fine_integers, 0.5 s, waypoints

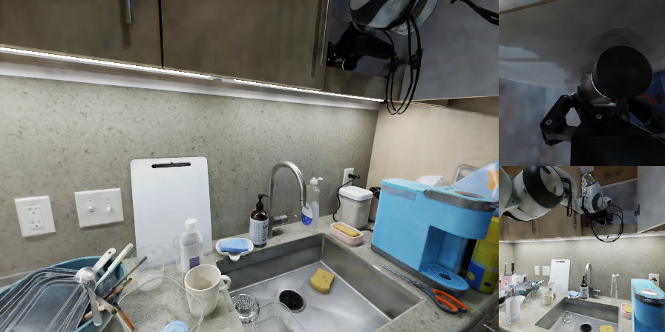R 869 -160 689, 83 -13 -54, 16 99 1, 63. Camera 266 429 488, 89 -41 -21, -41 -91 4
86859,-16014,68919,1813,21402,-887,6344

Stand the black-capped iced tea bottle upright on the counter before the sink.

86045,-15774,70166,1765,21249,-954,2313
